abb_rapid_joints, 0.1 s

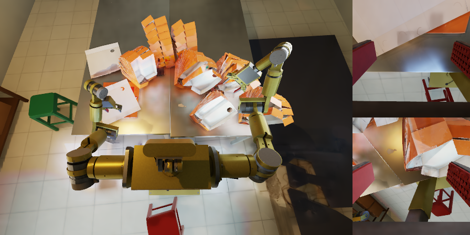R joints -26 80 -98 88 60 -138 -102, 479 -361 351, -3 41 -91, -54 -78 -33, 83. L joints -121 -84 107 -116 -25 144 -32, 401 436 155, -4 0 -100, 0 -100 0, 83. Camera -14 -15 1218, 32 -1 -95, -1 -100 0
T_ROB_R: MoveAbsJ [-26.5,80.4,-98.1,87.9,60.2,-138.2,-102.3], vmax, fine, tool0;
T_ROB_R: g_MoveTo 83.0;
T_ROB_L: MoveAbsJ [-121.1,-83.7,107.5,-115.5,-24.8,143.8,-32.0], vmax, fine, tool0;
T_ROB_L: g_MoveTo 83.0;

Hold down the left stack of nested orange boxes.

! wait
